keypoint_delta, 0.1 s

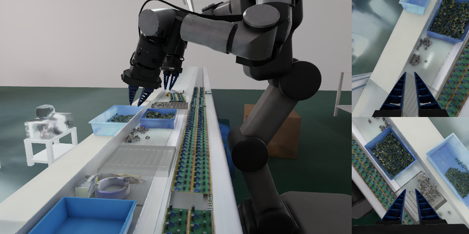R -38 178 1299, -21 95 -25, -76 0 65, 24. L -132 167 852, -36 86 36, 90 21 39, 21. Camera 311, 0 24 97, 100 0 0

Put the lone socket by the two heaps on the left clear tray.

R499498499503500498496500503 L495510515518510482522512497
